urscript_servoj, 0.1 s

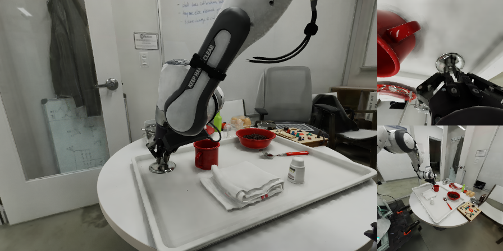R joints 26 51 -4 -95 -11 167 26, 699 287 34, 36 6 -93, -15 99 0, 16. Camera 127 481 319, 85 -45 -26, -47 -88 -3
servoj([0.4475, 0.8906, -0.0651, -1.6650, -0.1912, 2.9190, 0.4551])
rq_move(206)

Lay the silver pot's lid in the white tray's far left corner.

servoj([0.4493, 0.8897, -0.0659, -1.6695, -0.1915, 2.9202, 0.4567])
rq_move(255)
